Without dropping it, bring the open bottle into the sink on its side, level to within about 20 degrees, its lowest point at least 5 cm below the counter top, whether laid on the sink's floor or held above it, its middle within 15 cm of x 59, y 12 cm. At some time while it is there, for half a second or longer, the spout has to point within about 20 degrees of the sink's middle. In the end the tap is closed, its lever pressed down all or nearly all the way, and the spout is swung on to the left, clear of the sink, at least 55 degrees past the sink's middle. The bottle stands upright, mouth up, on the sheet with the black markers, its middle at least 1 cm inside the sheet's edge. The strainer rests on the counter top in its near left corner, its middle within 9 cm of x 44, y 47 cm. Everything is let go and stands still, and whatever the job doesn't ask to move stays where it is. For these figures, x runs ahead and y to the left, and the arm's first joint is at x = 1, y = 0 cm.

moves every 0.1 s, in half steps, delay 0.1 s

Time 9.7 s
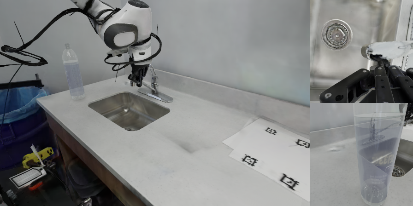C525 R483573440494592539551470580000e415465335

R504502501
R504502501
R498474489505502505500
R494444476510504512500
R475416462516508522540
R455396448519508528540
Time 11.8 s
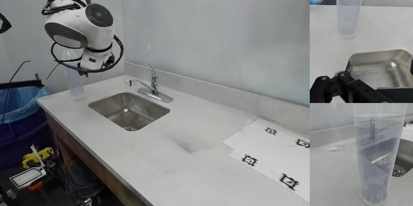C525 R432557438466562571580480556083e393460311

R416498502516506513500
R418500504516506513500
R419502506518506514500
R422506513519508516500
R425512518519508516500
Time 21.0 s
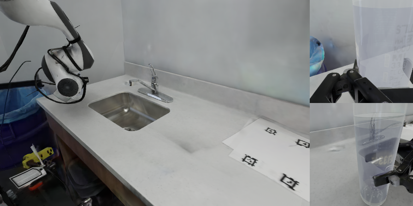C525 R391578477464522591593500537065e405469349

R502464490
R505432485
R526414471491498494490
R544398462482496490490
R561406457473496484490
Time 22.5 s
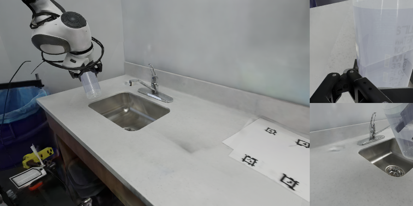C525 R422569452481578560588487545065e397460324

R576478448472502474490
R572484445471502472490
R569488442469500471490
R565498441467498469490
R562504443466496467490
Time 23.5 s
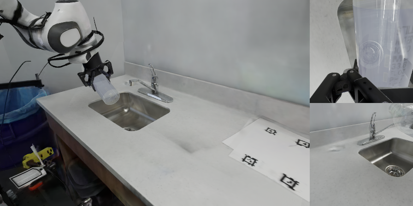C525 R443575433512595530578472556065e392460320

R527502489485498483490
R526498493487498485490
R527498495487498485490
R527498495488498487490
R527500497488498487490
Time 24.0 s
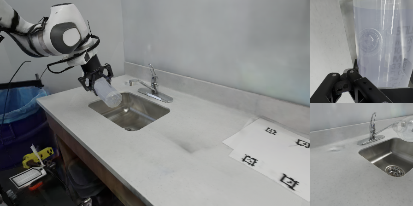C525 R445578430520595523574469560065e391460321

R527500497488498487490
R527502499488498487490
R524498503492500490490
R523494509493502495490
R520490512
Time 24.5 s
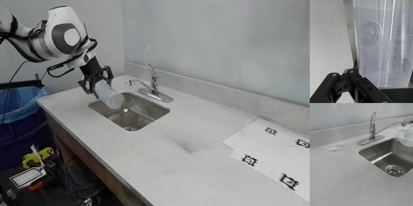C525 R446579427525595520571468563065e391460321

R520488514
R519488516
R519488516
R517488518
R513490517
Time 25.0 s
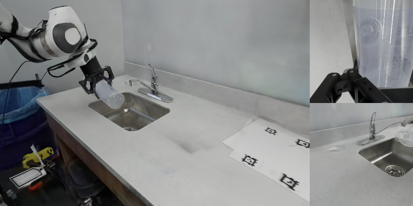C525 R448579427527595518571468563065e391460322

R508496512
R501500506
hold
R496502497
R496500497
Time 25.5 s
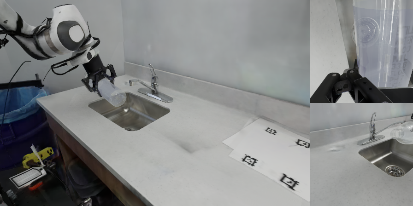C525 R449578429526595517571469563065e393460324

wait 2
R511512498495494493490
R520528500490490488490
R528542503485486483490
R531552510483486484490
R531556516483484484490
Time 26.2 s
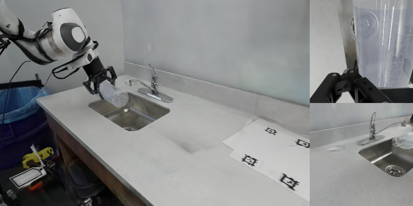C525 R452582428534593513564467569065e396461326

R531554520484484487490
R528554522486484489490
R526554523487486491490
R522554523491486494490
R520554522493486496490
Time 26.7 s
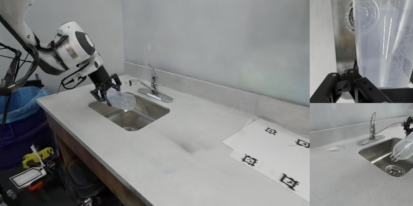C525 R459590430542590508555468577065e407463333

R518554522494486499490
R518554520494486499490
R517554518496488499490
R515554517498488502490
R513556519497488504490
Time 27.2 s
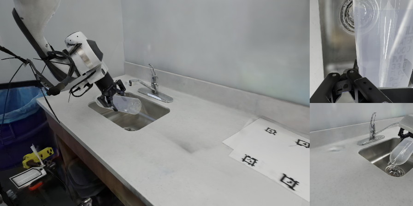C525 R464598433544589508548468581065e416467339

R510556520499486504490
R508556522501486504490
R504558523501486506490
R499556524503486507490
R495550524503486507490
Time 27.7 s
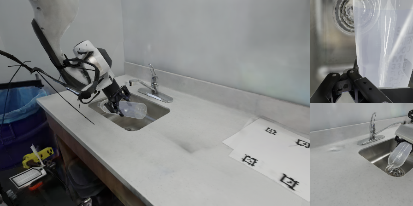C525 R469606434544589509544469584065e424471343

R489544522503486507490
R484534517503488507490
R483528515503490505490
R481526515503490505490e498510520
R481528513501490504490
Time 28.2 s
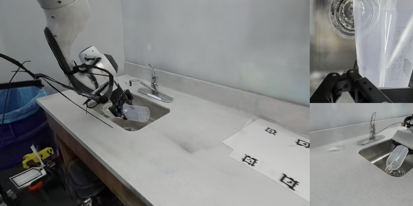C525 R472611436543589511542469585065e428474346

R481528513501488504490
R481528513501488506490
R482524511503490507490
R480520508503490507490
R478516506501490504490
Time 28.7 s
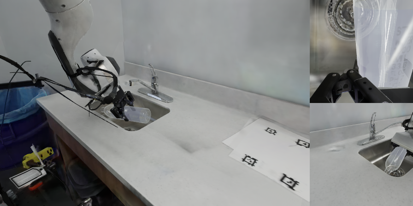C525 R473613438543590512541469586065e429476348

R476514506501492504490
R475512505501492504490
R475512505501492504490
R477512502501492504490
R482510498499494504490
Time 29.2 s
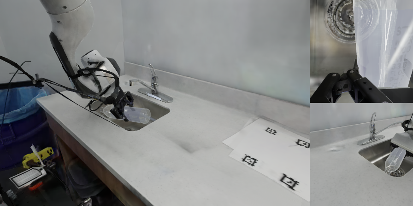C525 R471614439542590514539469587065e430476349

R491506494
R496502491
R500498492
R499496494
R501494496
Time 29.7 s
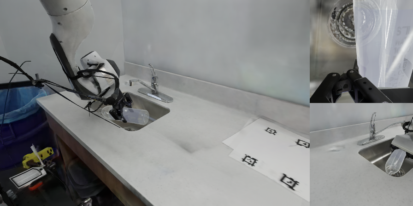C525 R470615439540590514538470587065e430477349

R501494496
R500494498
R488466487500508498490
R476440479500514498490
R463414470501518496490
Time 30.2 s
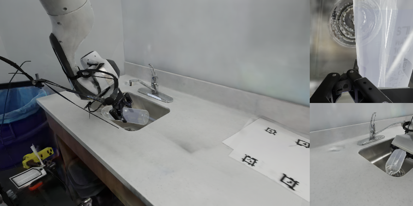C525 R469614438540591514540470587065e427475348

R456396463499520494490
R455384450496522491490
R456380442496524491490
R458376433497526493490
R461374427501528494490
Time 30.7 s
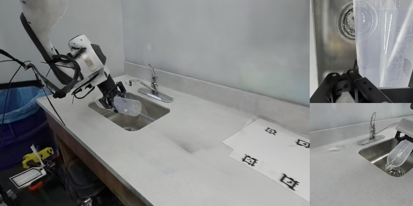C525 R460596435541591510550468580065e413466338

R480366416508532502490
R496358407515534505490
R526368407521534508490
R552380412524532511490
R568408424524528513490
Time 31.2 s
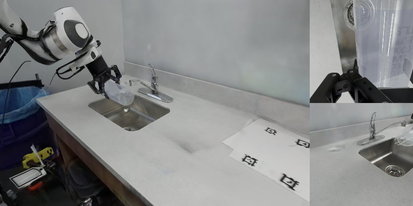C525 R460574422538592512567464565065e394460322

R575434439526524515490
R574452454525522517490
R550474475518516514490
R553482482518516514490
R558486485520516514490
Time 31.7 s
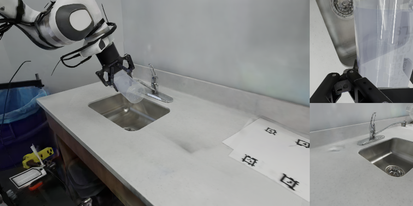C525 R473564412532592520578462549065e388460311

R567486483521518516490
R580486477521518516490
R588490479521520518490
R585492484521518518490
R589496491521520516490
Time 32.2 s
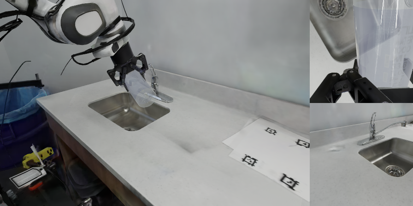C525 R486561404527592530587464534065e391460309

R595498496524520515490
R596500499522518514490
R600500497522518513490
R605500496522520511490
R602500498523520509490
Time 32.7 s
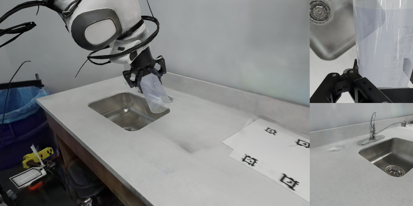C525 R501560398525588541593466517065e398460309

R603502496523520507490
R605502496525520507490
R602502498524520505490
R605500496524520503490
R609500495526520501490
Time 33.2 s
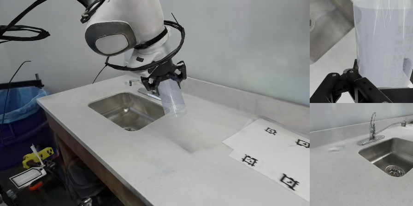C525 R516561392528581551595468499065e405460312

R607500497524520501490
R609500495527520499490
R611500495527520499490
R608498499527518499490
R610496499527518499490
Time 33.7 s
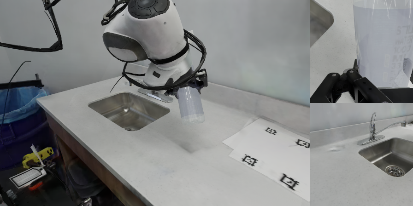C525 R532561385538571559592468479065e412461318

R613496498529518500490
R611494497531516498490
R615494494531516498490
R618494493533518496490
R615494494531516498490
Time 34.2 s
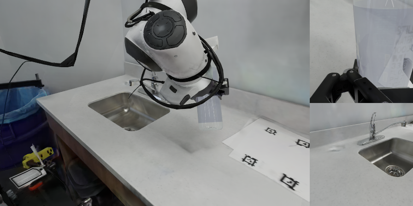C525 R548562379548561564588472461065e420464324

R617496495531516496490
R618496493533516496490
R615496494533516496490
R616496492533516496490
R616496492531516496490
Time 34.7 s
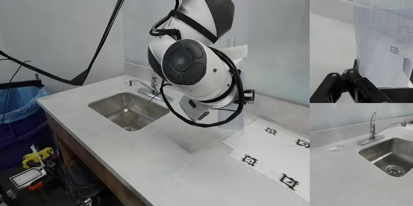C525 R564561372558548566581478445065e429469328

R616496492533516496490
R616498490534516494490
R616502490534516494490
R616506490534516494490
R614514490531514496490
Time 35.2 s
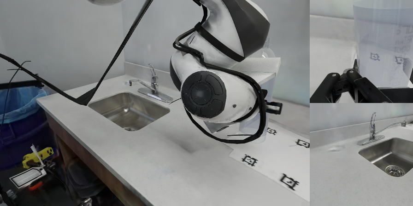C525 R580561365569536563571487431065e439475332

R609518495529512496490
R587518505523506496490
R575522511521504498490
R566522515521500498490
R562520516521500498490
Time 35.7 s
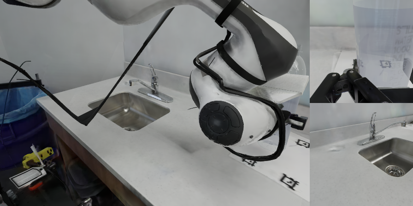C525 R592565361575529560565491424065e447482334

R556518515520500500490
R548516516518498500490
R543514519516498501490
R539512520516498501490
R539510520518498502490
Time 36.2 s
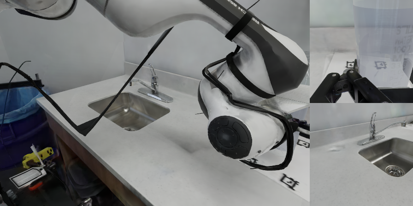C525 R597567359576526559563493422065e452486335

R539512520518498502490
R537512518518498502490
R535512519518496502490
R528508522516496501490
R524506523516494501490
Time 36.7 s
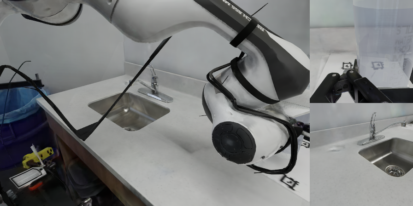C525 R600569358577525558561494421065e454488335

R522504525516494501490
R519502526516494501490
R519502526516496501490
R518504520512496502490
R514506513508498502490
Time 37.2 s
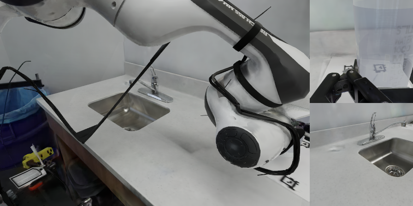C525 R602569360576522561563498422065e455490335

R509504506
hold
hold
R496494499
R494496499
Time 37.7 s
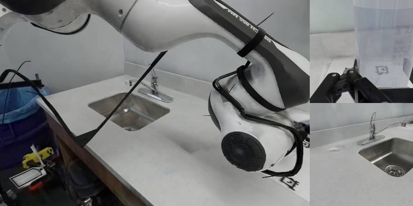C525 R603570361576521562563500423065e457492335

R494496499
R494496499
R494502499
R494508499
R494512499
R494518499
R494524499
R494526499
R494528499
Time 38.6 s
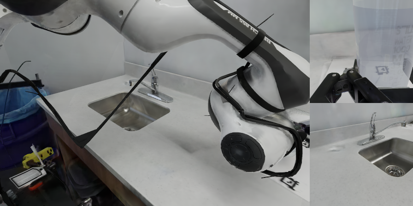C525 R603571361576521561563501422065e458493335

R494528499
R494524499
R494524499
R496526499
R496524499
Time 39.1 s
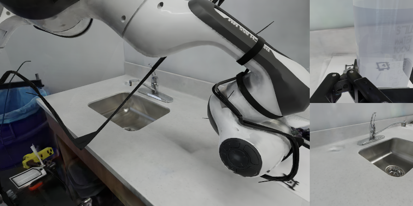C525 R603574361576522561563502422065e458494335

R496526499497498495490
R496526499495498495490
R496524499495498495490
R498524500495498497490
R498528500
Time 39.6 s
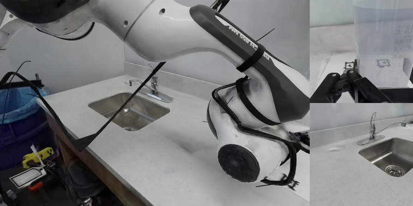C525 R603577361576521562563502422065e459495335

R498530500
R498530500
R498528500
R498528500495498497490
R498528500495498497490
R498528500
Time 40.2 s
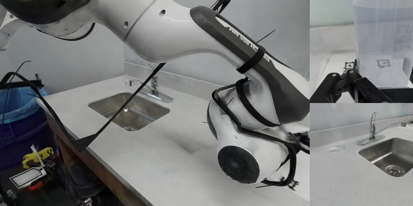C525 R603577361576520562563501423065e459495335

R500500500500500500490
hold
hold
hold
R500500500500500500519
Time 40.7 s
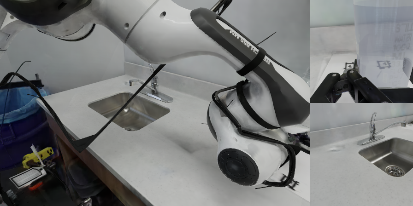C525 R603577362576519562563500423065e460495335

R500500500500500500519
R500500500500500500519
R498502500500500502512
R496508499
R494510501
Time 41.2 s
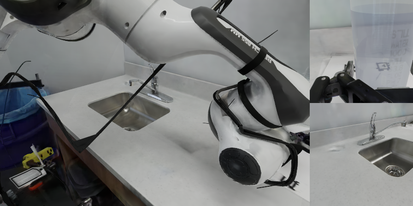C525 R604576361576519562563500423083e460495334

R494508501
R494508501
R494508499
R494508499
R496506499
R496504499
R485498491
R475494481
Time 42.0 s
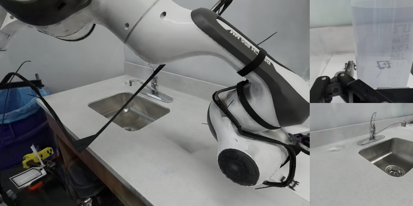C525 R603577361576519562563501423083e459495334

R461490470
R451480462
R440470455
R428462451
R420450452501496494500
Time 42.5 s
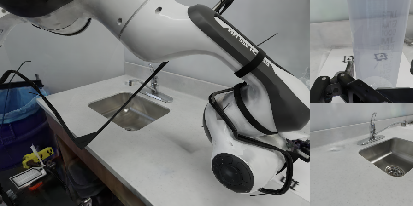C525 R597578355576522561562502422083e457491332

R413440454501496494500
R413408466502496492500
R414380479502496492500
R433396491502496492500
R450424496501498494500
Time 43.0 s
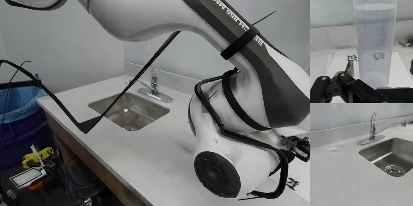C525 R587566349576520562563502422083e449481327

R464462497
R476490499
R483500503
R487500502
R492494500
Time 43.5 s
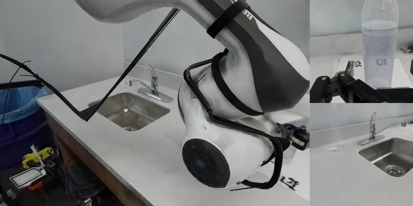C525 R583562349576520562563502423083e443476325

R495490497
R497490495
R498492498
hold
hold
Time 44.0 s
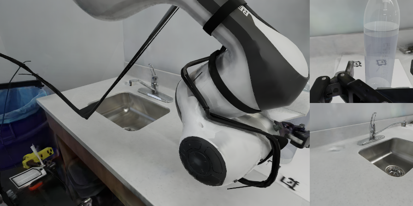C525 R582560349576519562563501423083e442475325

hold
hold
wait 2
R482496519488488498460
R464490538479478494460
R446482555469468492460
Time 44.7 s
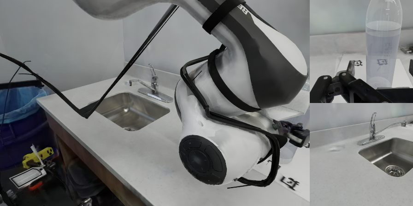C525 R581561351573522565567497426070e441474325

R437474563467464489460
R430472566465464489460
R426472565466462487460
R424474564466462487460
R424476563466462487467
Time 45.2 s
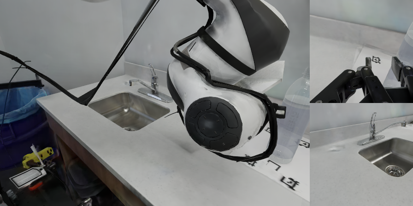C525 R569557363558533575582477447023e434470324

R426476565466462487476
R427476569464462487486
R445482552473472491495
R446482555475474491500
R444484558473472493500
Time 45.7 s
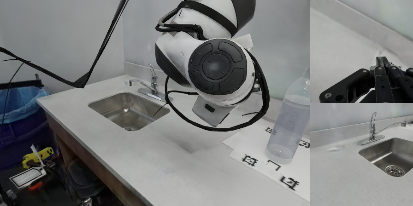C525 R558554374544545577588462472000e427467323

R454488546479478494500
R452484556479476494500
R449484561476474495500
R455486552480478498500
R453484562478478498500
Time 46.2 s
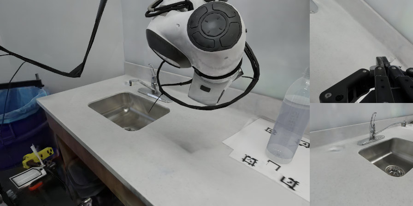C525 R550551384533556576588453496000e422465323

R452482568476476497500
R460486557480480498500
R461482566478480498500
R462482570478478498500
R467482565478480498500
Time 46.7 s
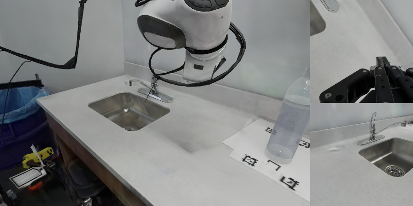C525 R541549395524566571585450518000e419464323

R467480573478480498500
R468480579476480497500
R471482576478480498500
R470482582476478495500
R469484584477476493500
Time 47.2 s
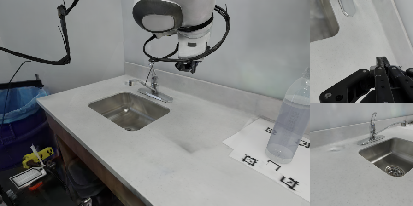C525 R533545408517575564578450539000e417463324

R473488572479478494500
R472492578479476494500
R472496580475472491500
R483502564480478496500
R482504568481476494500
